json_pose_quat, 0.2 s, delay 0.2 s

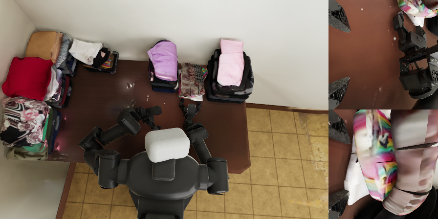R 538 -173 4, 91 -13 -39, -13 -99 1, 92. L 341 35 66, 10 -57 -82, -98 -18 0, 92. Camera 1 5 1294, 32 1 -95, 6 -100 1
{"right": {"position": [0.538, -0.173, 0.004], "rotation": [0.040, 0.832, -0.054, 0.551], "gripper": 0.092}, "left": {"position": [0.341, 0.035, 0.066], "rotation": [0.195, 0.731, -0.612, 0.231], "gripper": 0.092}}

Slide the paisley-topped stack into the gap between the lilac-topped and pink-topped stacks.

{"right": {"position": [0.598, -0.172, 0.009], "rotation": [0.037, 0.834, -0.061, 0.546]}, "left": {"position": [0.341, 0.035, 0.067], "rotation": [0.194, 0.732, -0.611, 0.231]}}
